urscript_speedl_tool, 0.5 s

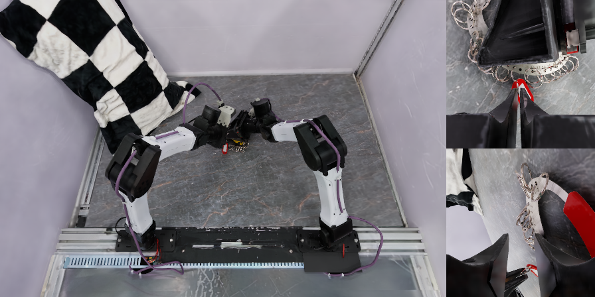R -15 928 585, -77 52 37, 48 86 -21, 30. L -26 911 534, 46 75 48, 81 -13 -57, 2. Camera 956, -3 88 48, 100 3 0

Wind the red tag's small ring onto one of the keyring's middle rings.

speedl(in_tool([-0.003, -0.047, -0.061, -0.03, 0.01, -0.04]), a=5) # right
rq_move(161) # right
speedl(in_tool([0.001, -0.058, -0.001, 0.16, 0.12, 0.05]), a=5) # left
rq_move(255) # left
